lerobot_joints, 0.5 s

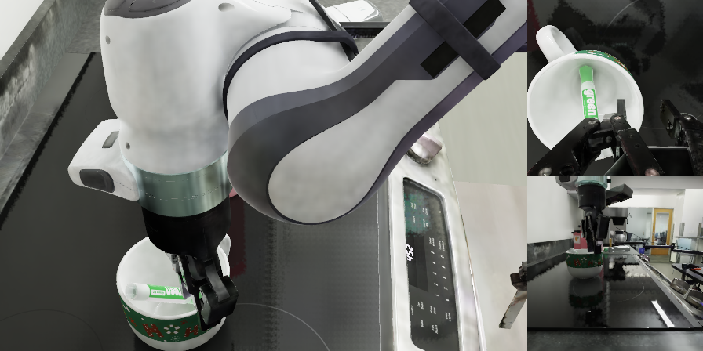R joints 11 28 1 -106 -1 133 -24, 625 138 102, -2 0 -100, -58 81 1, 40. Camera 512 521 649, 9 -72 -69, -99 -12 0
{"j1.pos": 11.3, "j2.pos": 28.0, "j3.pos": 1.2, "j4.pos": -105.7, "j5.pos": -0.9, "j6.pos": 133.3, "j7.pos": -23.7, "grip.pos": 45}

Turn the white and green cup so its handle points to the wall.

{"j1.pos": 11.3, "j2.pos": 31.1, "j3.pos": 1.1, "j4.pos": -105.9, "j5.pos": -1.0, "j6.pos": 137.8, "j7.pos": -23.7, "grip.pos": 25}
